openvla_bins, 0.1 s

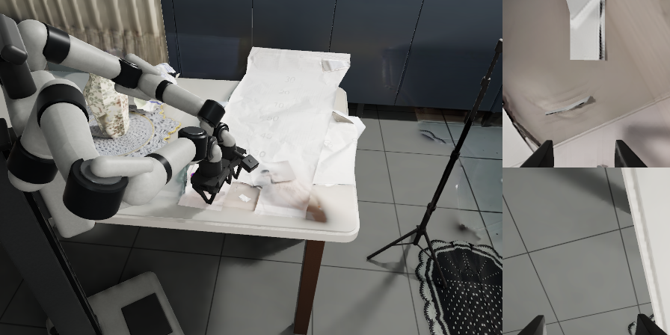R -103 73 1119, -1 74 67, 36 -62 69, 42. L -61 35 1338, 10 82 57, -66 48 -58, 29. Camera 985, 0 -73 -68

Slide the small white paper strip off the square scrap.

130 126 127 129 129 126 128 122 119 124 128 127 129 127
